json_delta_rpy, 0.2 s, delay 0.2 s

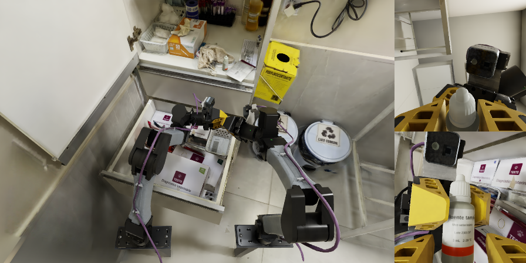R 367 -97 -92, 57 74 -35, 11 -49 -86, 40. L 399 -94 -92, -9 -99 11, -6 11 99, 24. Camera -128 9 590, 56 1 -83, -1 -100 -2

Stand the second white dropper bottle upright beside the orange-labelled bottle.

{"right": {"position": {"x": -10.8, "y": -10.9, "z": 4.1}, "rotation": {"roll": -0.3, "pitch": 0.1, "yaw": -0.1}}, "left": {"position": {"x": 2.1, "y": 4.7, "z": -0.8}, "rotation": {"roll": 0.1, "pitch": -0.3, "yaw": 0.1}, "grip": 0.00}}
